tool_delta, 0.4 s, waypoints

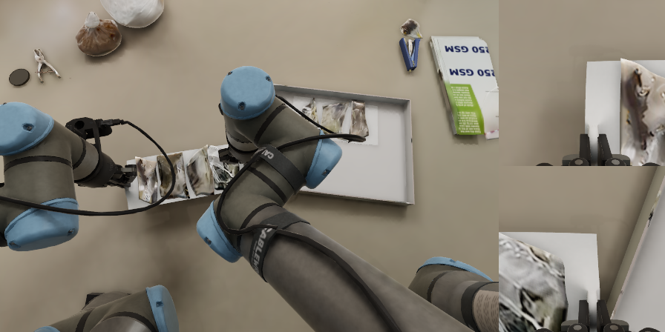R -10 608 188, -1 100 0, 98 0 18, 9. L -319 611 132, 0 100 -1, 98 0 19, 9. Camera 695, -1 96 28, 100 1 0

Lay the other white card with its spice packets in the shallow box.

R466652497500500514491 L504653496500501514491
